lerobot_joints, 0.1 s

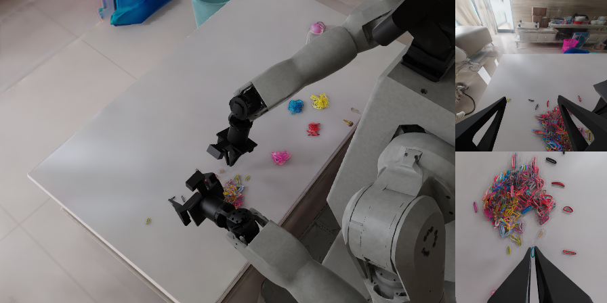R joints -56 -33 93 96 -33 -49 31, 451 46 45, -6 36 -93, 100 -4 -8, 6. L joints -31 4 2 -126 5 26 0, 446 237 158, 93 -2 -36, -2 -100 2, 89. Camera 21 564 1209, 34 -40 -85, -76 -65 0
{"right_j1.pos": -56.4, "right_j2.pos": -33.5, "right_j3.pos": 93.0, "right_j4.pos": 96.3, "right_j5.pos": -32.7, "right_j6.pos": -48.8, "right_j7.pos": 30.7, "right_grip.pos": 7, "left_j1.pos": -30.8, "left_j2.pos": 3.9, "left_j3.pos": 2.0, "left_j4.pos": -125.9, "left_j5.pos": 5.1, "left_j6.pos": 26.0, "left_j7.pos": 0.3, "left_grip.pos": 99}

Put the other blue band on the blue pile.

{"right_j1.pos": -56.5, "right_j2.pos": -33.6, "right_j3.pos": 92.8, "right_j4.pos": 96.3, "right_j5.pos": -33.2, "right_j6.pos": -49.4, "right_j7.pos": 30.9, "right_grip.pos": 1, "left_j1.pos": -30.7, "left_j2.pos": 3.8, "left_j3.pos": 1.8, "left_j4.pos": -126.0, "left_j5.pos": 5.0, "left_j6.pos": 26.2, "left_j7.pos": 0.1, "left_grip.pos": 99}
